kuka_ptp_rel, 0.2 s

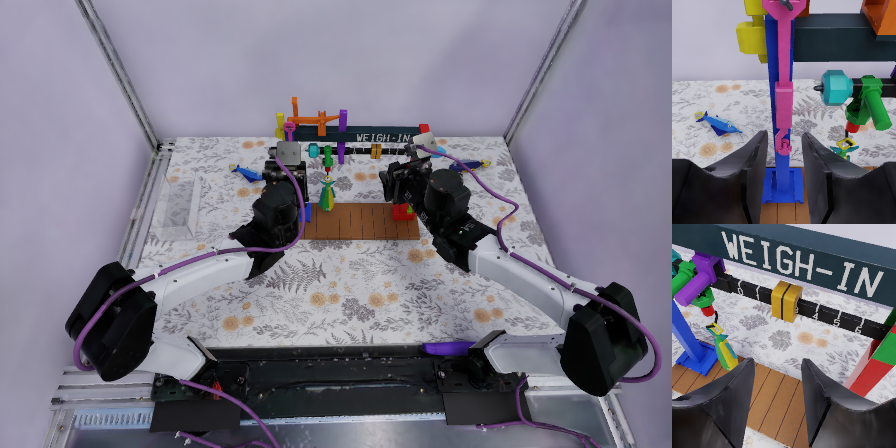R joints 32 70 47 19 10 1, 369 -110 279, 93 37 -7, 37 -93 0, 37. L joints -43 79 48 31 -42 1, 376 109 280, 100 -2 2, -2 -100 -1, 27. Camera -199 42 899, 57 -4 -82, -3 -100 2

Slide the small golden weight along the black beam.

R: PTP_REL {A1 0.25, A2 -1.39, A3 -0.85, A4 -0.31, A5 0.20, A6 -0.14}
R: GRIP(35.9)
L: GRIP(27.5)
